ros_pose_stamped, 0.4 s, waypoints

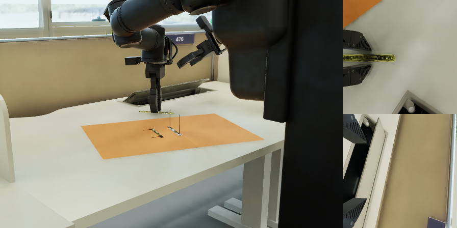R 590 -326 141, 78 24 -58, 29 -96 -1, 108. L 478 -74 16, -1 0 -100, 54 -84 -1, 29. Camera -667 957 389, 69 -68 -25, -70 -72 0
right_pose: {position: {x: 0.5903, y: -0.3258, z: 0.1408}, orientation: {x: -0.878, y: -0.128, z: -0.455, w: 0.071}}
right_gripper: {position: 0.1078}
left_pose: {position: {x: 0.4778, y: -0.0738, z: 0.0158}, orientation: {x: -0.960, y: -0.279, z: 0.003, w: 0.003}}
left_gripper: {position: 0.0286}

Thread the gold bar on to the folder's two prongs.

left_pose: {position: {x: 0.4776, y: -0.0738, z: 0.0140}, orientation: {x: -0.960, y: -0.279, z: 0.002, w: 0.003}}
left_gripper: {position: 0.0000}
